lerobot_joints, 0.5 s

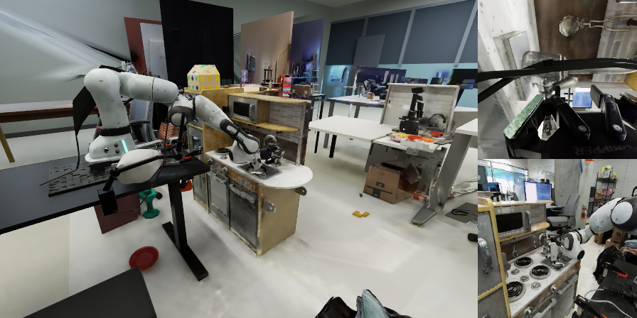R joints -23 100 16 -33 157 146 -91, 860 -241 92, 98 -18 -11, 11 0 99, 55. Camera -111 -1161 590, 53 76 -38, 82 -58 0
{"j1.pos": -23.3, "j2.pos": 100.2, "j3.pos": 16.5, "j4.pos": -32.5, "j5.pos": 157.2, "j6.pos": 145.6, "j7.pos": -90.9, "grip.pos": 63}

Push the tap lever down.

{"j1.pos": -22.6, "j2.pos": 99.0, "j3.pos": 15.4, "j4.pos": -31.3, "j5.pos": 158.0, "j6.pos": 147.8, "j7.pos": -89.9, "grip.pos": 62}
